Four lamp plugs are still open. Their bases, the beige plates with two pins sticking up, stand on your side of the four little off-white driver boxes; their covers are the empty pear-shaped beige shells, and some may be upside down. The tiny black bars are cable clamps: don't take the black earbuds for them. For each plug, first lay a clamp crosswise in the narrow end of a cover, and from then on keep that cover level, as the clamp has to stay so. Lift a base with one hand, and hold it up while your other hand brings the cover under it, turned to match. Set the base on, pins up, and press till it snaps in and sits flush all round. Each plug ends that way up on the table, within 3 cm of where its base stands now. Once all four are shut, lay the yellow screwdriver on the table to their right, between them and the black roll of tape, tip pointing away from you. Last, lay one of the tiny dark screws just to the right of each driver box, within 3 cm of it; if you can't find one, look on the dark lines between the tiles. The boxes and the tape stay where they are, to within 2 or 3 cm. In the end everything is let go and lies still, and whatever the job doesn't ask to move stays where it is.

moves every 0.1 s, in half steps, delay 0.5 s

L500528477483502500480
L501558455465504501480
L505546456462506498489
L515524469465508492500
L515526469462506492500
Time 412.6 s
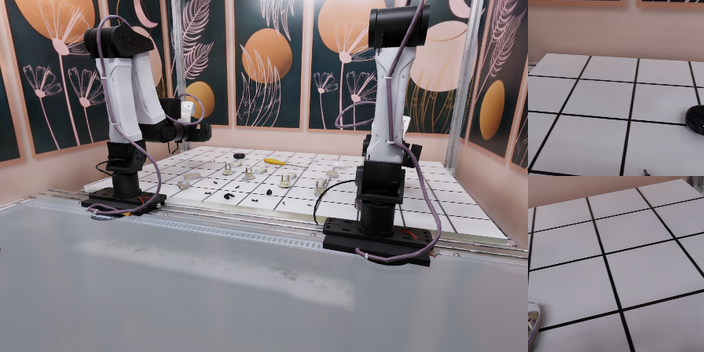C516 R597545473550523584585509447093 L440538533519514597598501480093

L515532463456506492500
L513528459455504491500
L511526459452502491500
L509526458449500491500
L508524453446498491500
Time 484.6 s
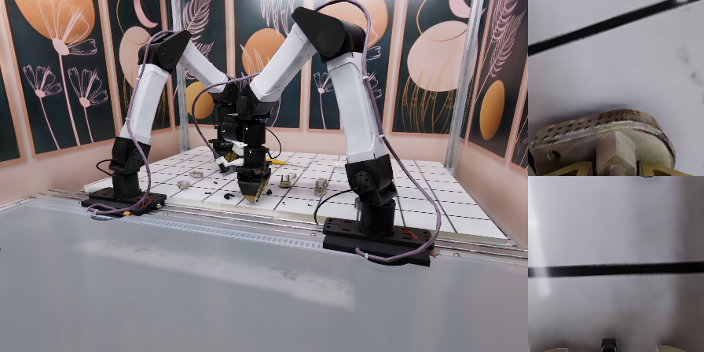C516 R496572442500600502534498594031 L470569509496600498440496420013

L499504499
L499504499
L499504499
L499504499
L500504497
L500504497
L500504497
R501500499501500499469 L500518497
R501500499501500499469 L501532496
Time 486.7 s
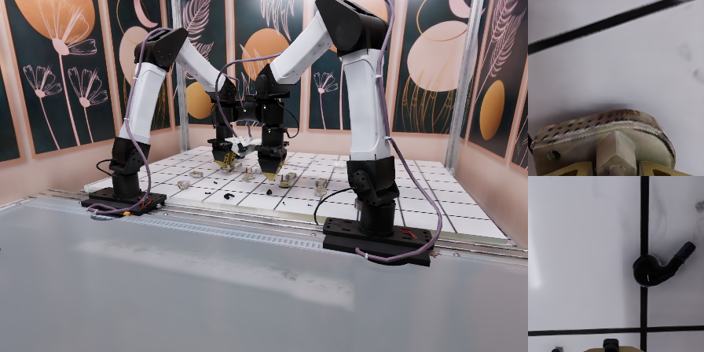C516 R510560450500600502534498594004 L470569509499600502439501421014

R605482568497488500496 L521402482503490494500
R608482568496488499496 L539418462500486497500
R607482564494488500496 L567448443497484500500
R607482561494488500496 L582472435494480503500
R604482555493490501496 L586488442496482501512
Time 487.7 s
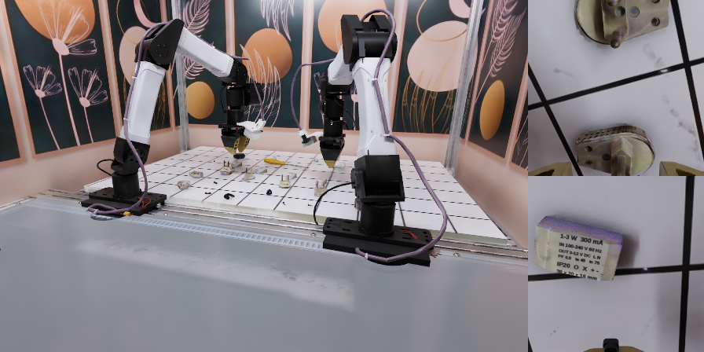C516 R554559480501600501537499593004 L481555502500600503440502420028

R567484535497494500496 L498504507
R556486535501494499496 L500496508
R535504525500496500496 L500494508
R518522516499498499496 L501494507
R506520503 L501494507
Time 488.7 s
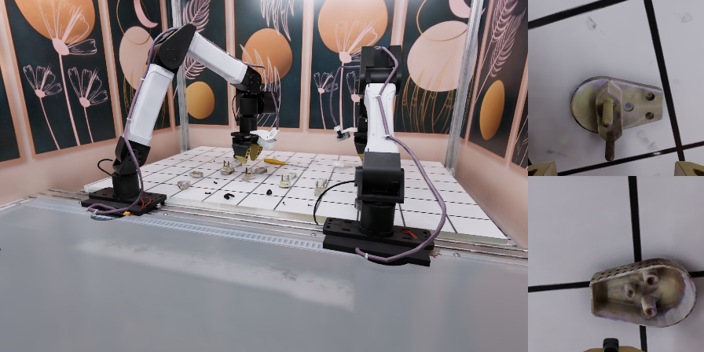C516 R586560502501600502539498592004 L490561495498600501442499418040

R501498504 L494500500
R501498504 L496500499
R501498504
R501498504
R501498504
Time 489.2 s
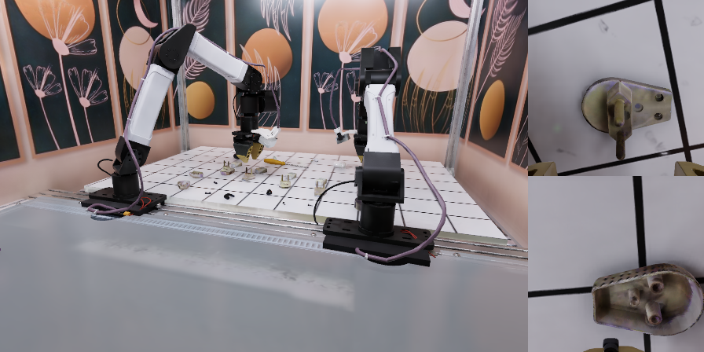C516 R586561501501600501539499592004 L491560496498600502443500418040

R501498504
R501498504
R503498503
hold
hold
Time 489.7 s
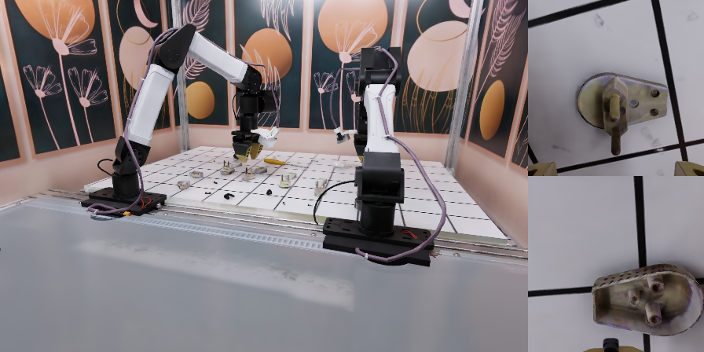C516 R586561501501600501539499592004 L491560496498600501444499417040

hold
R496518507503502500496
R491536517507506499496
R491548508506508500496
R492554497499508501496
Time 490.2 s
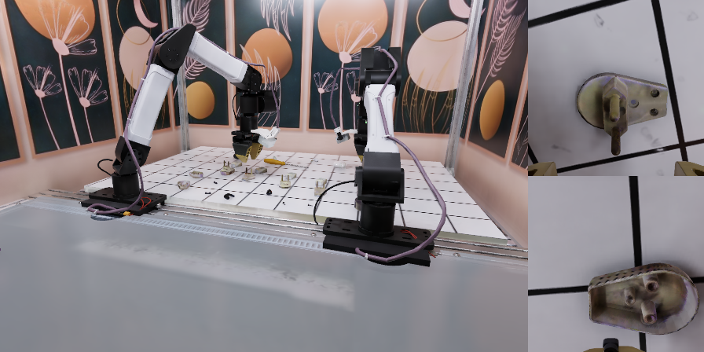C516 R586560502501600501538498592004 L491560496498600501444499417040

R496536496499506501496
R500520497499504501496
R500514494
R497514491
R496512493
R496510493
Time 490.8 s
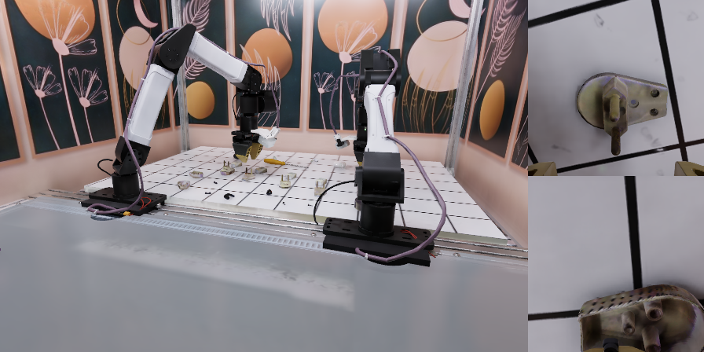C516 R587566502502600502540497592004 L491560496498600501444499417040

R497510494
R499510493
R497510494
R497508494
R497506497
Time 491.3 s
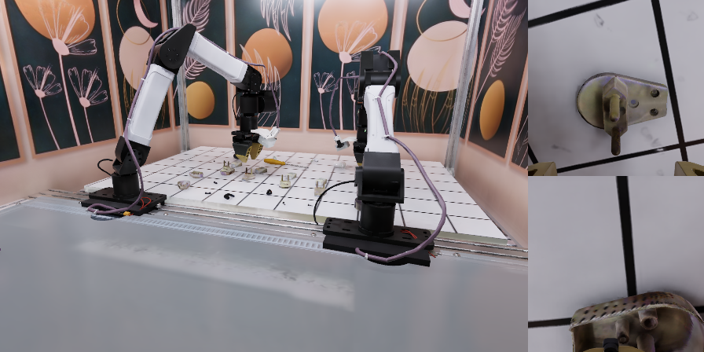C516 R587567503502600503540497592004 L491560496498600501444499417040

hold
hold
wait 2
R501500499500500500514
R501500499500500500505
hold
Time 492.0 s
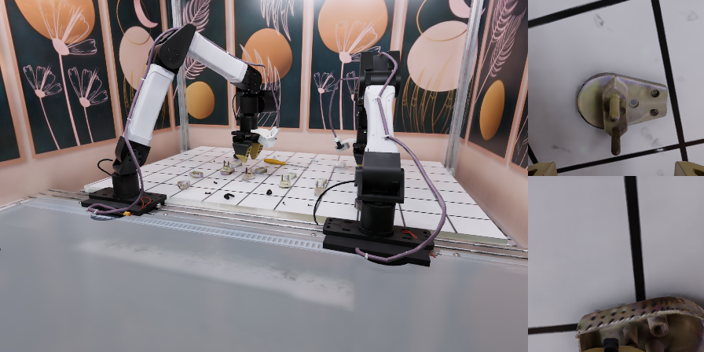C516 R587568502501600502541498591004 L491560496498600501444499417040

hold
hold
hold
hold
hold
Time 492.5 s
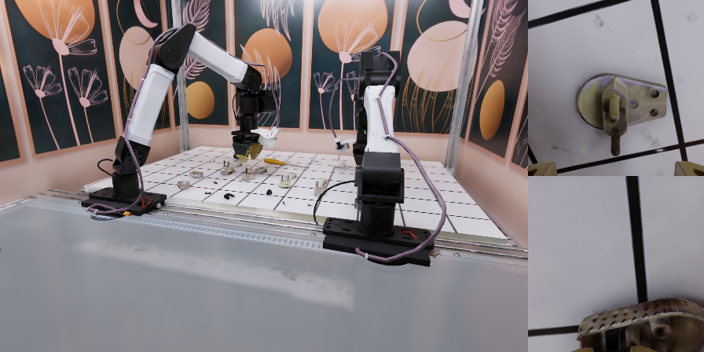C516 R586569502501600501541498591012 L491560495498600501444499417040

hold
R493446498506498503500
R489396497510496507500
R493404507522492526500
R495416518536488546500
R501442507534488564500
R503464500530488574500
R499466499530488577540
R490468496529488578540
R493472496526488570540
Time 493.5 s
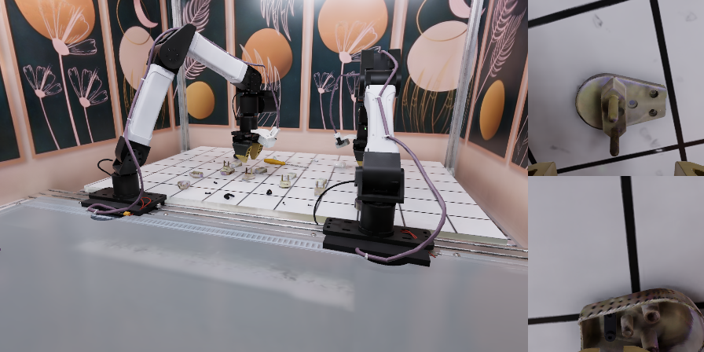C516 R586564503497600505540497591007 L490560495498600501444499417040

R503470497526492561529
R499488501516494540520
R493510501508496523506
R483508500503494514500
R479498501504494513500
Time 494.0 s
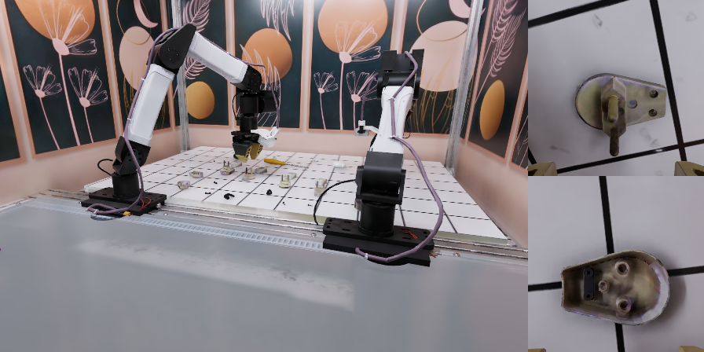C516 R593561503461590521541497591051 L490560495498600501444499417040

R480492503504496513500
R480486503505496511500
R480486503504496510500
R480486503504496510500
R483488503503498509500
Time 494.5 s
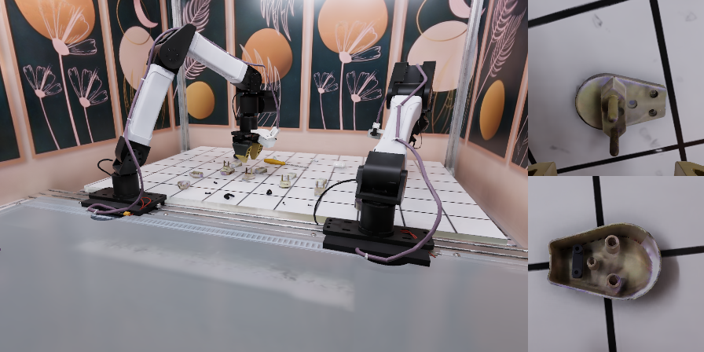C516 R597564502448582526541497591076 L490560495498600501444499417040

R486490500501498507500
R489492500
R492494497
R496496499
hold
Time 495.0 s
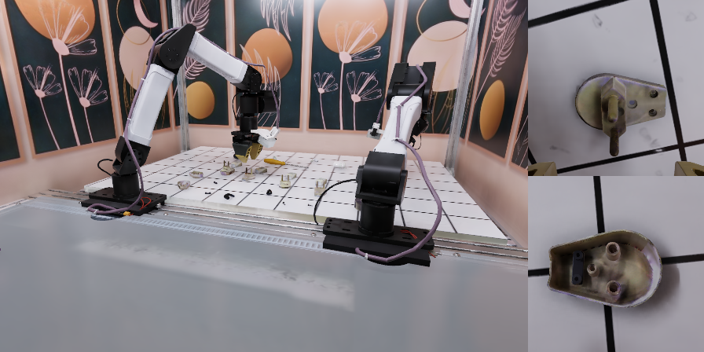C516 R596564503446580527540496592076 L490560495498600501444499417040

hold
hold
hold
hold
hold
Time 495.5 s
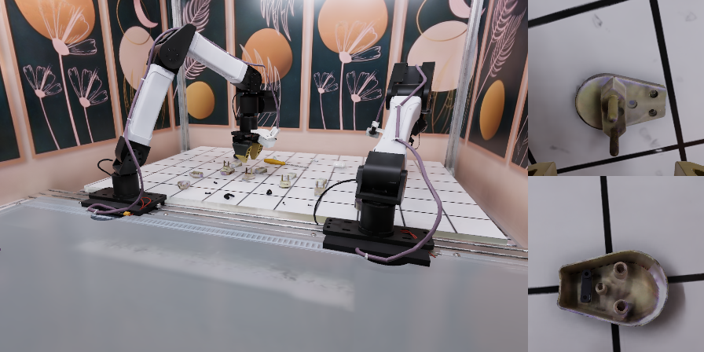C516 R594563503444578526539497592076 L490560495498600501444499417040

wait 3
R487488518507502499500 L507518507501498496500
R468474536513502496500 L514536514506496492500
R456482538511500497500 L513548513504496493500
R451486536511500497500 L511550511503494494500
R466498528509500497500 L510552510501494496500
R484512521506502497500 L507558507
R503524514506504497500 L501550504499496501500
R511540506503504497500 L500538503
R513538502 L503522503499498501500
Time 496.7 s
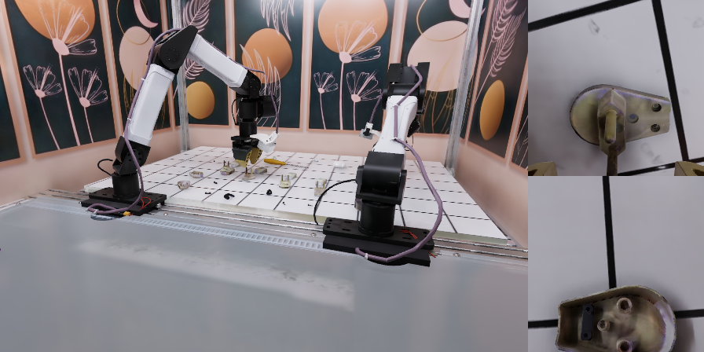C516 R588565505443578524537499593076 L490564495499600501444501417040

R517530503 L503514503
R516526502 L503512503
R513526502 L503512503
R511524500 L503512503
R511524500 L503512503
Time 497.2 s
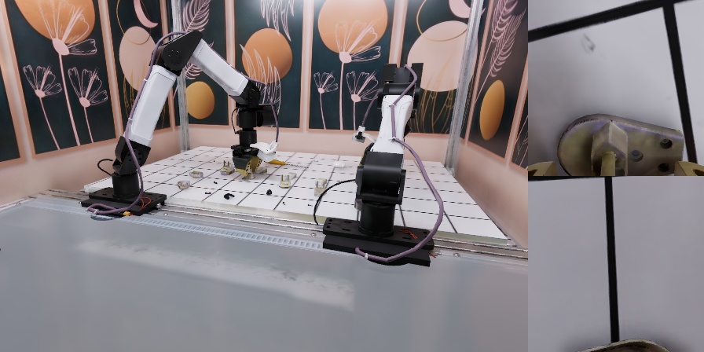C516 R584568506442578524536498593076 L490571495499600501445501417040

R511524500 L504510504
R511524500 L506504506
R511522500 L507498507
R510514502 L507496507
R508506500 L506496506
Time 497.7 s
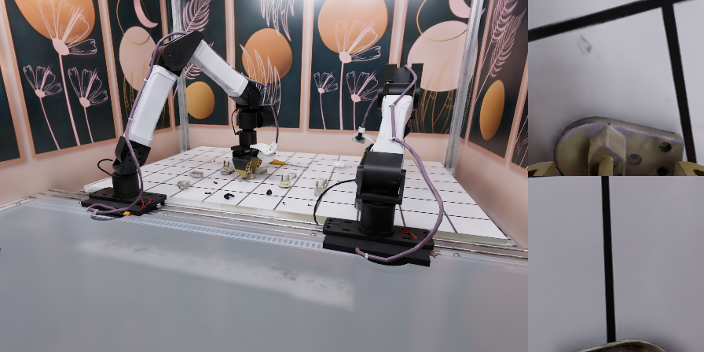C516 R584568507443578524536498593076 L490572495498600501445500417040

R506500500 L506496506
L503496503
hold
hold
hold
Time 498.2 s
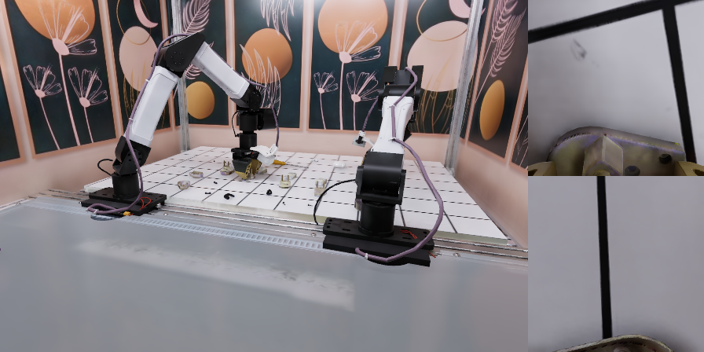C516 R585571507443578525537497593076 L490573495498600500445499416040

hold
R500498500499502501460 L500500500499500501461
R500498500499502501460 L500500500499500501461
R500498500499500501460 L499500499499500501483
R500498500500500500460 L494502497500500503488
R500496500500500500460 L494502497500500503488
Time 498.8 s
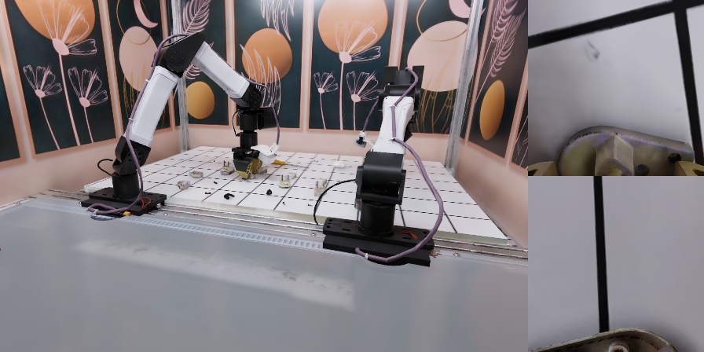C516 R586571507443578525537497593076 L491573495499600501445500416040

R500498500500500500460 L494502497500500503488
L494502497
L494502497
L483448491
L473396487
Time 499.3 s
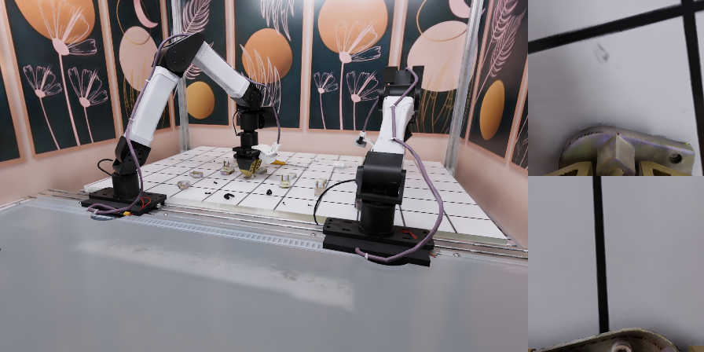C516 R586571507443578525537497593054 L491573496499600501445500416013

L473360487501500499490
L482334493507500490490
L479328490510500487490
L472332483509500489490
L468338478509500489490
L469338480509500489490
R504440501506502497490 L471344481509500489490
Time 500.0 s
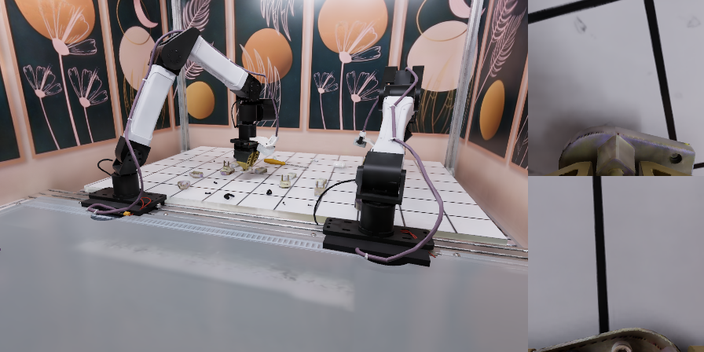C516 R586571507443578525537497593054 L489566494496600499445497416013

R510382502511502495490 L473350481509502489490
R486372511518504493490 L483390488504500493490
R459374521527506493490 L492424494
R426398513524508493490 L499448501503500497490
R406428516523508495490 L506464506503500497490
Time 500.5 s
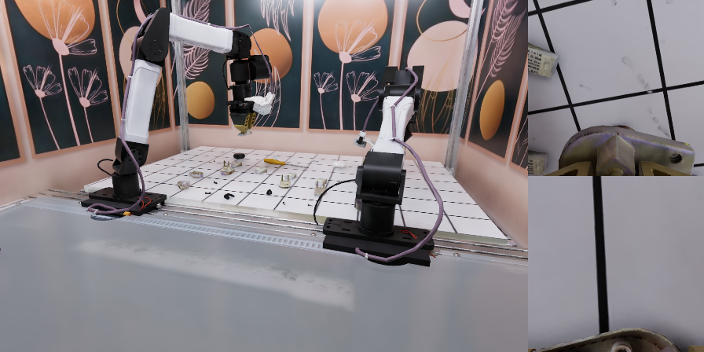C516 R586571507443578525537497593054 L489533495507599507446510416013

R392454518520508495490 L511488506
R395464518520512492490 L517500506501502496490
R394466517521514493490 L513506504
R391466517523518495490 L511502503
R382466517523518498490 L511500503
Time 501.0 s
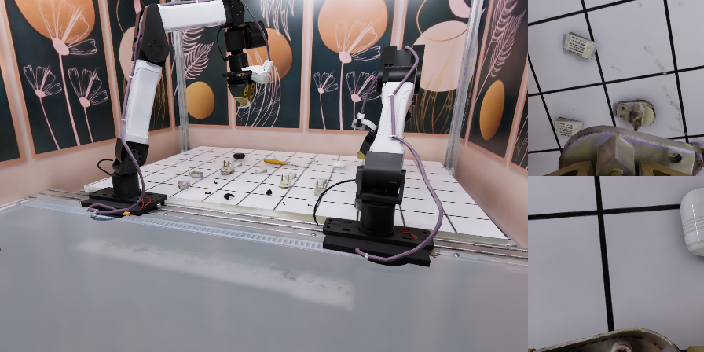C516 R581556506447578532541491591054 L489514495514598512447517417013

R375466515523520500490 L511500503
R370466515521520502490 L511500503
R367466512521522505490 L511500503
R365468514523522506490 L510500502
R364470515523522506490 L507500502
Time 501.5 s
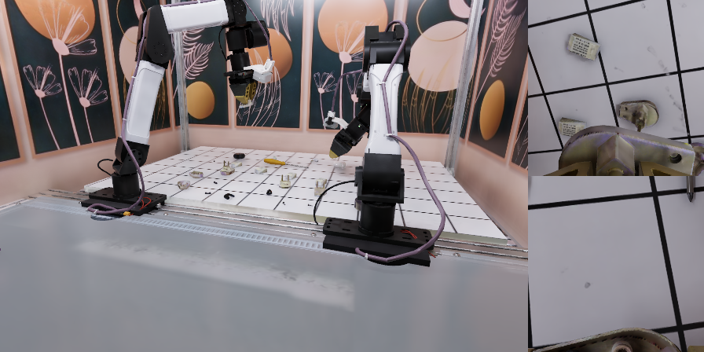C516 R556554502448578534545492589054 L490514496513598512447517417013

R371510514517520506490 L507500502
R374548511511518506490 L504502501
R377550522511516506490
R374546539511514506490
R383524541510510504490
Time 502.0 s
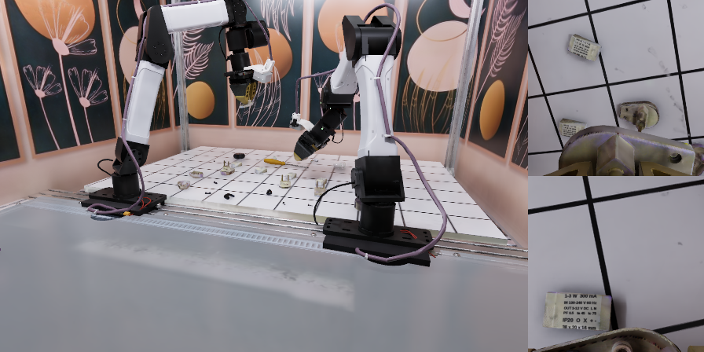C516 R528556497449578536551493586054 L491514496514598512447517417013

R393498545513506504490
R414476547520504506490
R432474539520504506490
R462500518511502503490
R480520503504498501490
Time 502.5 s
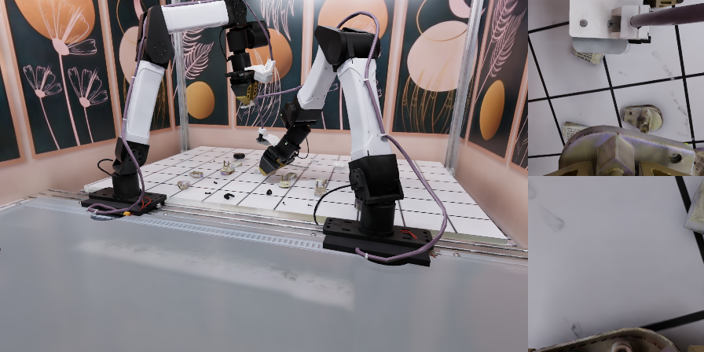C516 R502568493450580534554498584054 L491514496515598512447518417013

R487516504506498503490
R489504508508498503490
R489500508510498504490
R489500508508498503490
R489500508508498503490
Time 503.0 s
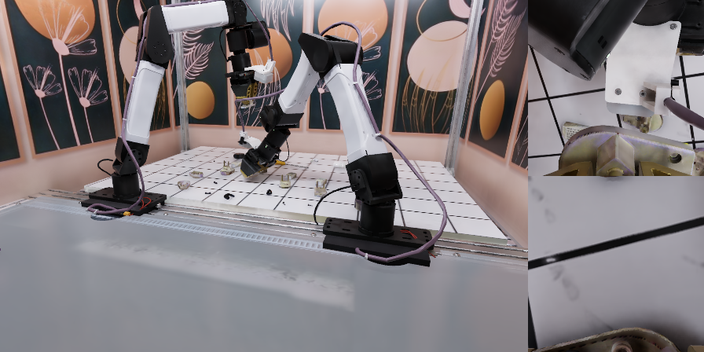C516 R489570495450580533554499584054 L491514496515598512447518417013

R489500508508498503490
R489500508508498503490
R489500505508498503490
R491500503506498503490
R494500500
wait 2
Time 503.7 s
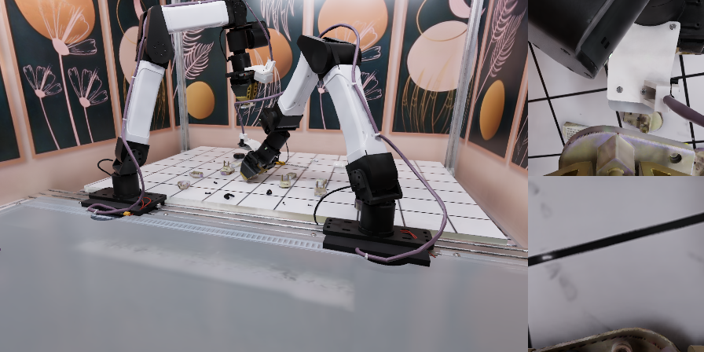C516 R489571495450580533554499584054 L491514496515598512447518417013

hold
R500500497500500500523
R500500497500500500523
R500500497499500499521
hold
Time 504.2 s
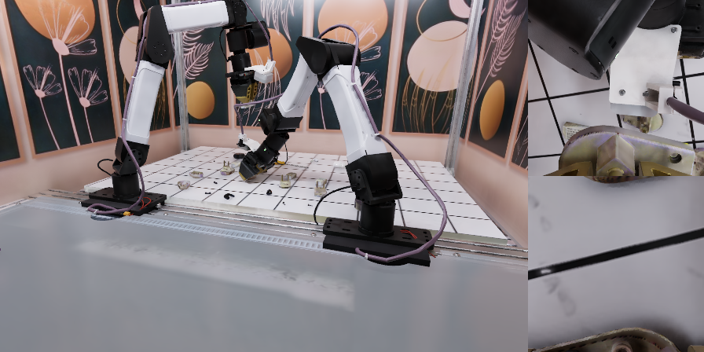C516 R488571496448578535554498584054 L491514496515598512447518417013

hold
hold
R526462481501498501500
R551424461504494504500
R566416453504494504500
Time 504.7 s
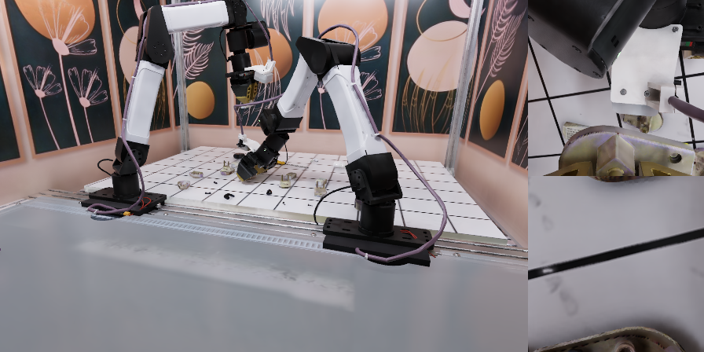C516 R488572495448578535553497584076 L491514496515598512447518417013

R566410464507496504500
R551422461507498504500
R543440441
R544448413500494503500 L506494506507500490490
R548446403501494504500 L513492513514500480490
R554454395500494503500 L517514514514500483490
R554462395500494503500 L524528516513502485490
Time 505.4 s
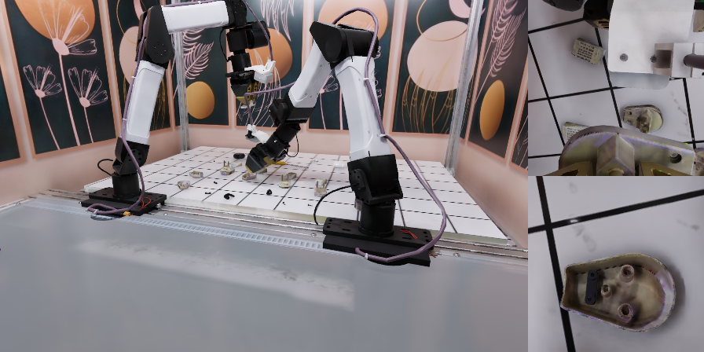C516 R496563489447577536553496585076 L491514496515598512447518417013

R554474395499494501464 L528582517504504499490
R554482392496494501464 L529630519496506510490
R547484405496494501481 L525644517493504513490
R541486419 L525648517491504514490
R531488440 L521640516493502513490
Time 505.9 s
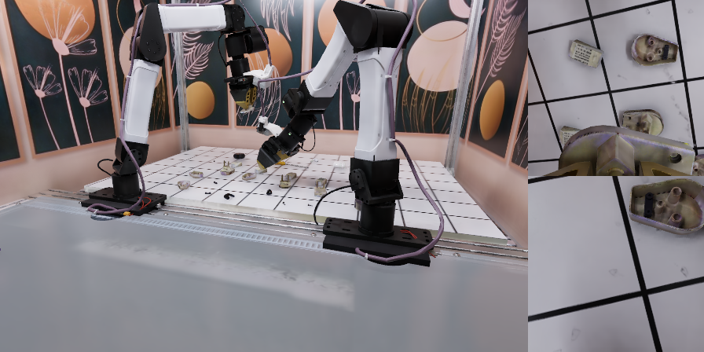C516 R505555472447577536552496586076 L491518496517598513447520418013

R523492452499498501500 L518630513496502510490
R510500479497500500500 L513610510496500507490
R500508497496500499500 L506596509497498506490
R499506504 L501572507499496504490
R500502506 L499556504499496504490
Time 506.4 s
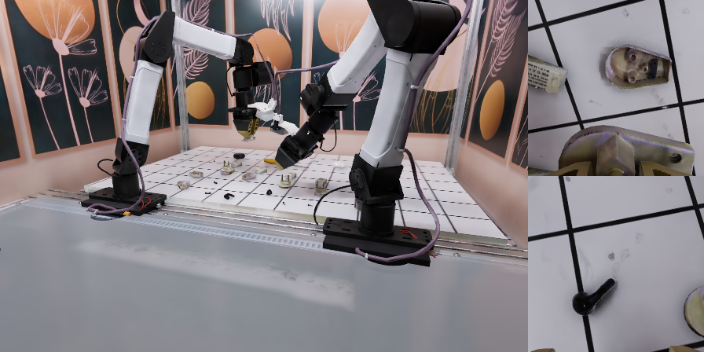C516 R514553455446577535550496586040 L491543496507600506444509418013

R500488508 L500536500497496506490
R498484510 L500524497497498508490
R498484510 L500518497497498508490
R498484510 L500514500498498507490
R498484510 L500508500497498506490
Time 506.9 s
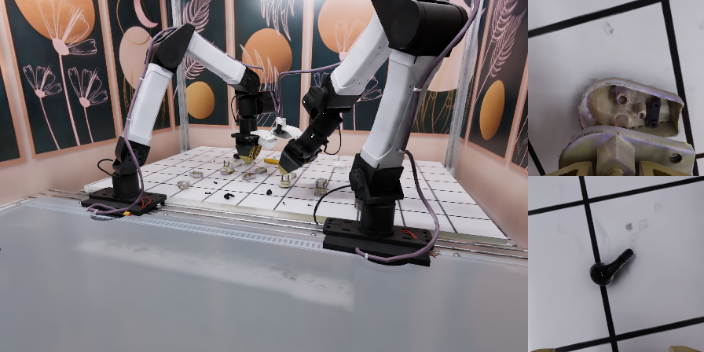C516 R515555451447579532550499586040 L491562496502600502444503418013

R498484510 L500506500499498504490
R500488508 L500506500
R501492504 L500504500
R501494501
R501496501
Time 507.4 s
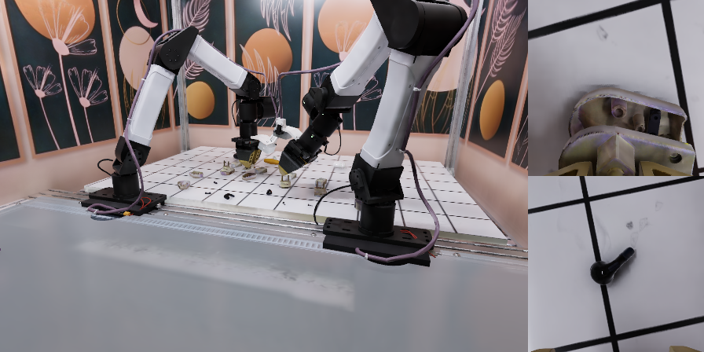C516 R515555451447579532550499586040 L491565496500600501444501417013

R501496501
hold
hold
hold
hold
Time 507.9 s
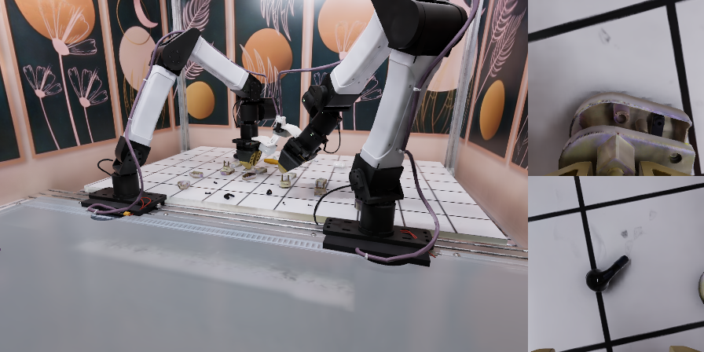C516 R515554452447578533550498586040 L491566496499600500444500417013

hold
hold
L501506499500498503490
L503512492
L502518493497498506490
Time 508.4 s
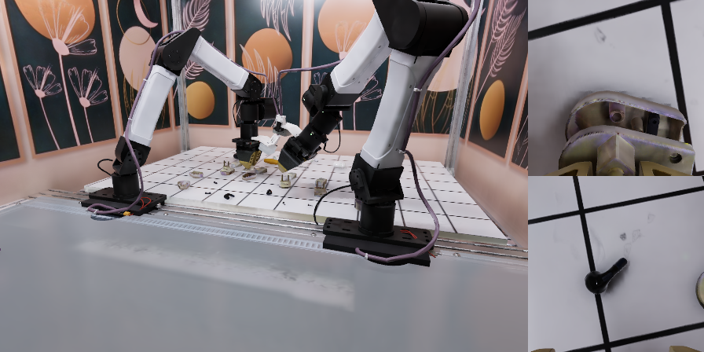C516 R515553452447578533550497586040 L491566496499600500444499417013

L499520493497498506490
L494522497496498507490
L494520497497500506490
L492520500
L489528500500500500490
L445588469484500521490
L403648441471500542490
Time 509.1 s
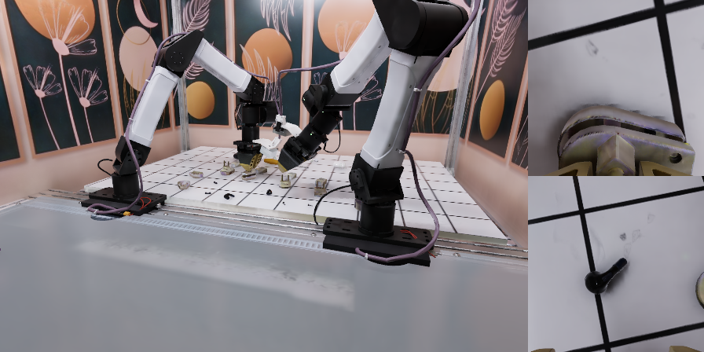C516 R515553452447578533550497586040 L491568494496600499445497417013

L406640443471500542490
L414626449474500539490
L465548484491500511490
L514476517507500487490
L511470514506500489490
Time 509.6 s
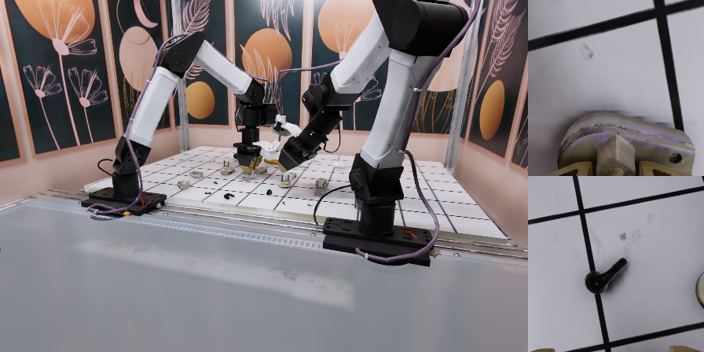C516 R515553452447578533550497586040 L491570494495600498445496417013

L505460511504500493490
L504462510504500493490
L504464510504500493490
L498472507503500494490
L497474506503500494490
L498474507504500493490
L500474506504500493490
L500476506503500494490
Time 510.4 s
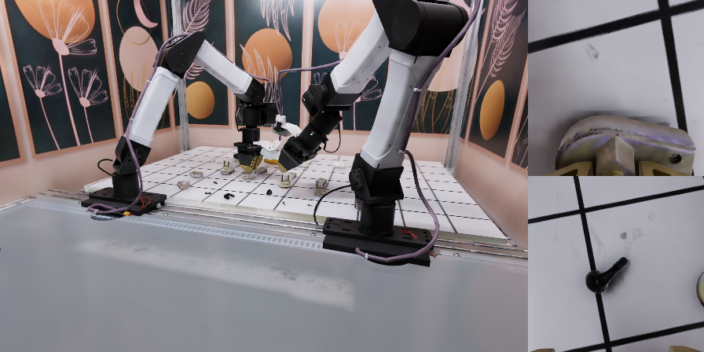C516 R515553452447578533550497586040 L492569495496600499445497417013

L500484503
L497496500
hold
hold
L497516500
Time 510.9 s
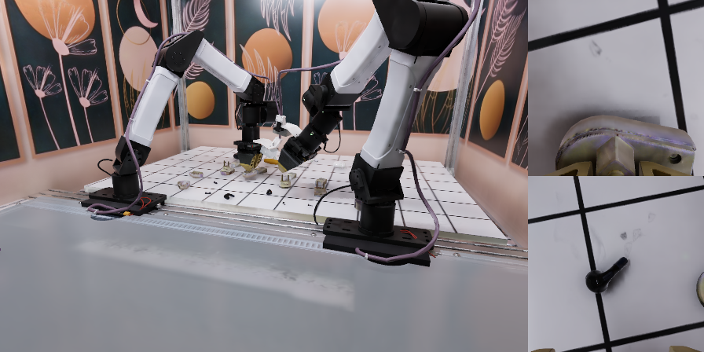C516 R515553452447578533550497586040 L492567495497600500445498416013

L497530500
L497538500
L500542500
L504536504
L506530506
L504528504
L501528501
